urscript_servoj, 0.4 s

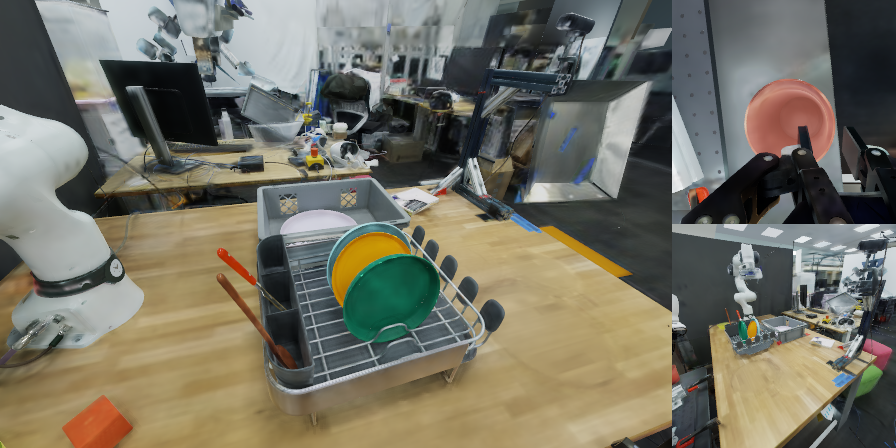R joints 17 -6 58 -160 29 138 55, 46 297 116, -31 -17 -94, 10 97 -21, 30. Camera 180 578 496, 80 -24 -54, -28 -96 2
servoj([0.2915, -0.1058, 1.0155, -2.8012, 0.5092, 2.4170, 0.9686])
rq_move(169)

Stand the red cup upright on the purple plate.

servoj([0.2706, 0.1544, 0.9698, -2.7973, 0.2977, 2.5910, 1.1067])
rq_move(168)
